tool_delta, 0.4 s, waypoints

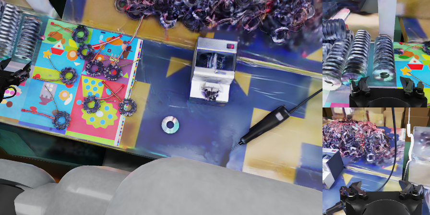R 505 864 75, -9 57 82, 99 0 11, 89. L -482 1085 361, 14 65 75, 98 0 -18, 72. Camera 1133, 0 98 18, 100 0 0

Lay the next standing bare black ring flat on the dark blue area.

L502499523500500500501
